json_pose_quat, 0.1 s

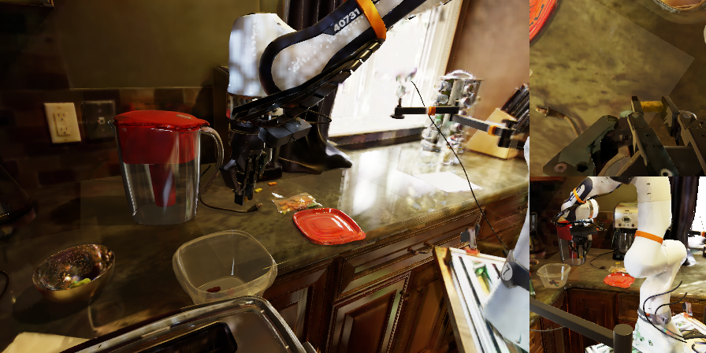R 574 59 123, 5 -1 -100, 24 97 0, 26. Camera 345 594 409, 30 -88 -38, -94 -34 4
{"arm": {"position": [0.574, 0.059, 0.123], "rotation": [0.026, 0.122, 0.992, -0.003], "gripper": 0.026}}

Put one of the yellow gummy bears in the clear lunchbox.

{"arm": {"position": [0.566, 0.101, 0.134], "rotation": [0.015, 0.078, 0.997, -0.015], "gripper": 0.000}}
